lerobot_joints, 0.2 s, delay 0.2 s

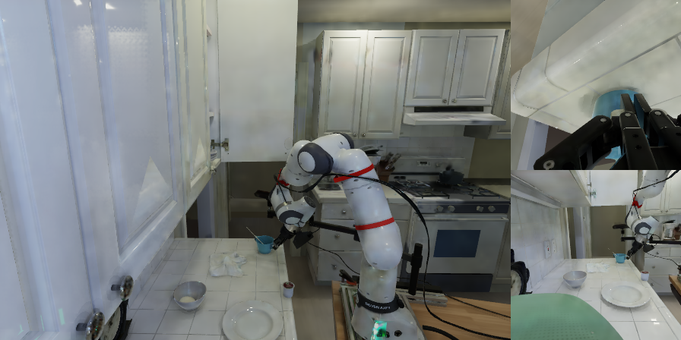R joints -14 24 -30 -133 114 162 -119, 375 -416 50, 47 -27 -84, 50 87 0, 9. Camera 261 850 758, 17 -96 -23, -99 -17 0
{"j1.pos": -13.6, "j2.pos": 23.8, "j3.pos": -30.2, "j4.pos": -132.6, "j5.pos": 113.9, "j6.pos": 162.5, "j7.pos": -118.6, "grip.pos": 10}

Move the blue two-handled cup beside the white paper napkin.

{"j1.pos": -13.4, "j2.pos": 23.4, "j3.pos": -30.1, "j4.pos": -132.7, "j5.pos": 113.9, "j6.pos": 163.0, "j7.pos": -118.1, "grip.pos": 0}
